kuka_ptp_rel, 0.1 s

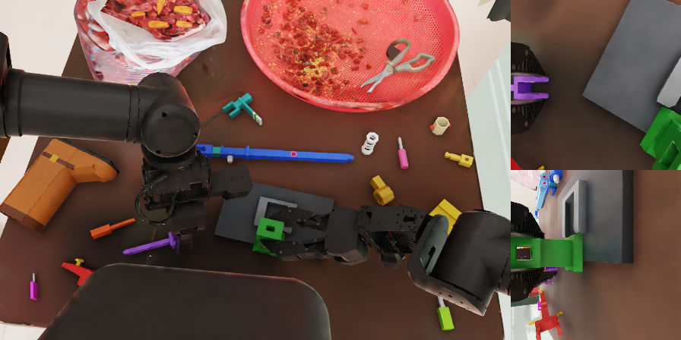R joints -56 -72 92 -121 133 -6 -18, 323 -52 72, 13 86 -50, -99 15 0, 34. L joints -97 25 -114 -101 119 77 28, 316 123 19, -7 19 -98, -94 -34 0, 28. Camera 73 -45 819, 45 4 -89, 9 -100 0

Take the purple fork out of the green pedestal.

R: PTP_REL {A1 -0.07, A2 0.08, A3 -0.08, A4 0.30, A5 -0.05, A6 0.05, A7 -0.25}
R: GRIP(21.8)
L: GRIP(15.5)
